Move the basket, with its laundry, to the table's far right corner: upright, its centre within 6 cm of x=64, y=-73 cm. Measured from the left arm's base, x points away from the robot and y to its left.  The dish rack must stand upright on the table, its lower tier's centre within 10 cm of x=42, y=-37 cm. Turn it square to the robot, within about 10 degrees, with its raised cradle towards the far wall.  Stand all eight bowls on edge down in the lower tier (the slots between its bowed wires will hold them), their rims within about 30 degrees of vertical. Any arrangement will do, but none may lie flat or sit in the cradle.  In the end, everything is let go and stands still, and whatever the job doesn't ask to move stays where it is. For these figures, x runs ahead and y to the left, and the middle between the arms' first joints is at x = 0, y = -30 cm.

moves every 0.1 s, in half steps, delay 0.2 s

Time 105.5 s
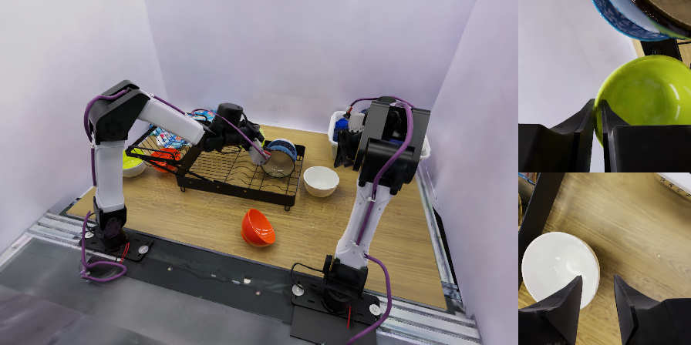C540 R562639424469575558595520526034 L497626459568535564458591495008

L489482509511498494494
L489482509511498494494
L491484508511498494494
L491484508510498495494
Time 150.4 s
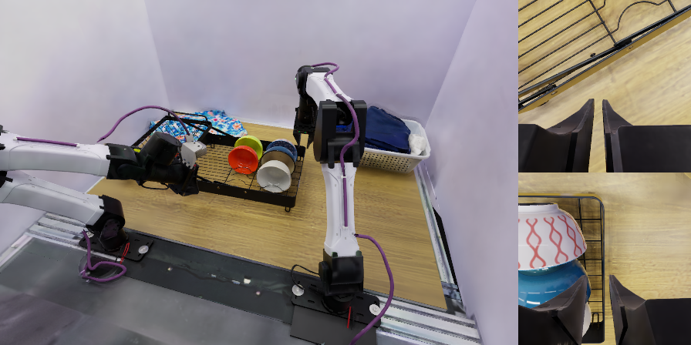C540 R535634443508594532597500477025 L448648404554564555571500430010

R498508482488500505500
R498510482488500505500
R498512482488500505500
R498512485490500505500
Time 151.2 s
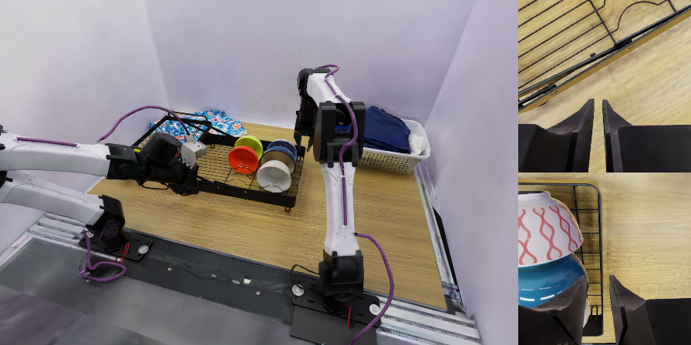C540 R535636440506596526597500477025 L448648404554564555571500430010

hold
hold
hold
R500510503 L500504508
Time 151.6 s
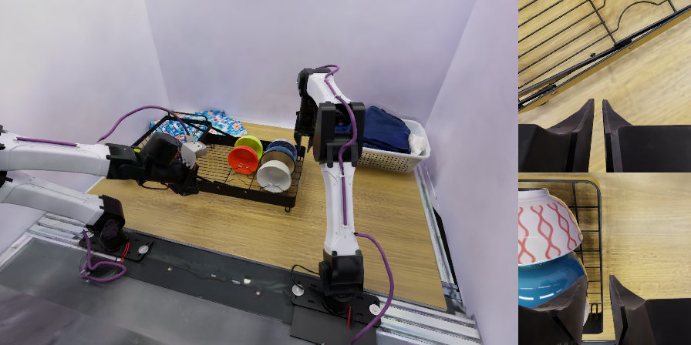C540 R535636440506597525597500477025 L448648404554564555571500430010

R503522503501502499500 L502508515
R503538503 L504514528
R503548503 L512512532
R502536504 L516504527505506497500
R502522510508502500500 L518498522507508495500
R502516510508502500500 L518494516507508495500
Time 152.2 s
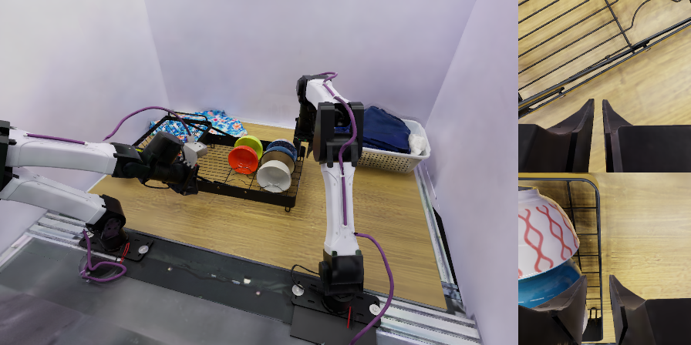C540 R535642439506597522597499476025 L446651408550568554574500432010

R502516507508502500500 L516494515507506495500
R502510507508502500500 L512496513505506497500
R503502505508502500500 L512494511507506495500
R503498505508502500500 L512492511505506494500
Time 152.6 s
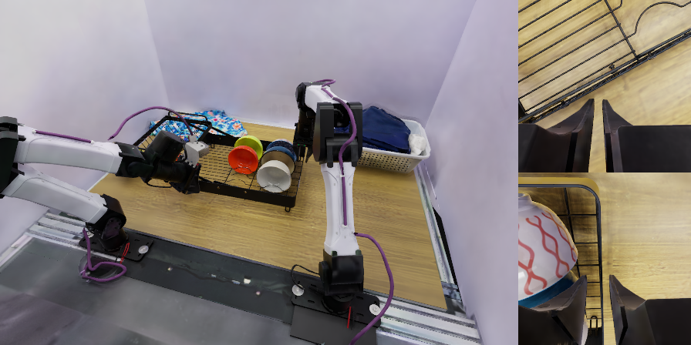C540 R535647439506597522597500476025 L447652409550567554573500432010

R502498504508500500500 L512492508507506495500
R503502503507500498500 L510494504505506497500
R503498500506500500500 L509496502504504498500
R503492503507500498500 L509496502504504498500
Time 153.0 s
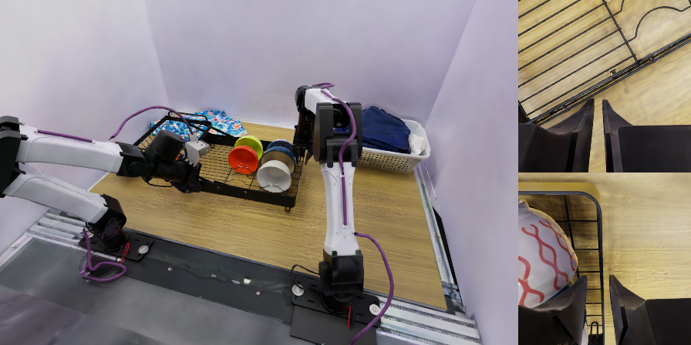C540 R535650440506597522597500476025 L448652410551567554573500431010

R503488503507500498500 L509496502
R503488500506500500500 L507496501
R503488500 L506496503
R504488498 L506496503
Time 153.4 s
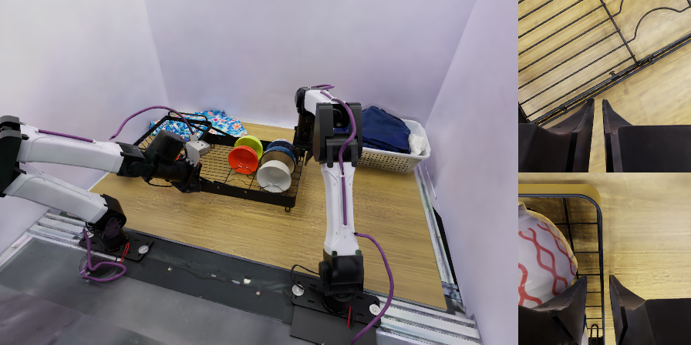C540 R535651440506597523597500476025 L448652410552566554572500431010

R503486500 L504494504
R501482501506500500500 L503494503
R502482504 L502494504
R500488503 L502494504
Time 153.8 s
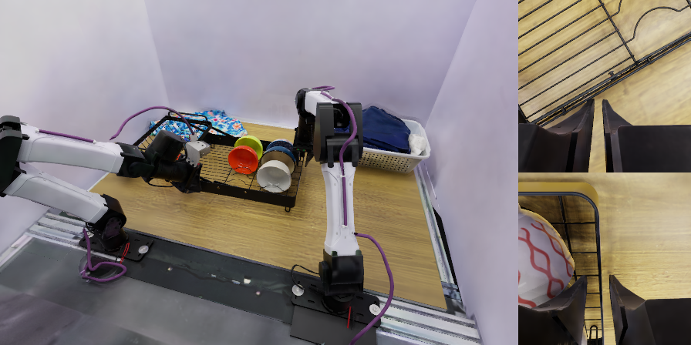C540 R535651440506597523597500476024 L448652410552566554571500430010

L502494504
L502494504
R501504499 L502496504
R500504497 L502496504
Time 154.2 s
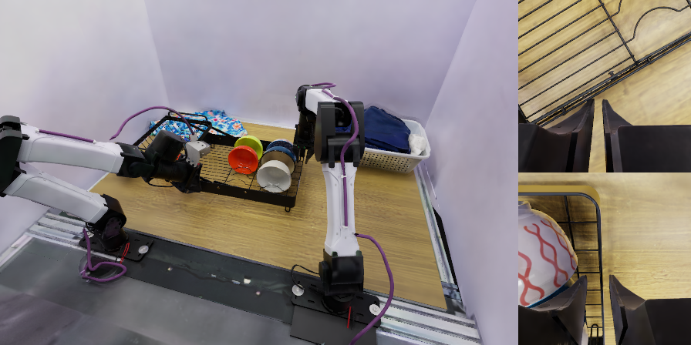C540 R535649440506597526597501476024 L448652410552566554571500430010

R501504499 L503496503
R501504499 L503496503
R501504499 L503496503
R501504499 L502496504
R501504499 L502496504
R501504499 L502496504
R501504499 L503496503
R500504497 L503496503
R500504497 L503496503
R501504499 L502496504
L502496504
L502496504
R501504499499500499475 L503496503
R500504500499500499475 L503496503
R500504500500500500485 L503496503
R493502502
R494502500
